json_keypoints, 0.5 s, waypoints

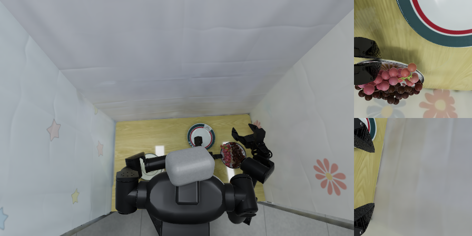R 380 -340 244, 80 21 -57, 26 -97 1, 92. L 214 -262 49, 11 -80 -59, 8 -59 81, 4. Camera 57 45 1373, 30 0 -95, 3 -100 1
{"right": {"points": [284.5, -364.3, 312.3, 365.7, -285.4, 243.6, 394.8, -393.9, 245.2]}, "left": {"points": [200.3, -166.2, 119.8, 214.7, -269.0, 58.4, 212.7, -255.1, 39.2]}}

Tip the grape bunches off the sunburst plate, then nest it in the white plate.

{"left": {"points": [226.7, -126.9, 131.1, 235.1, -229.6, 68.8, 234.1, -217.9, 52.6]}}
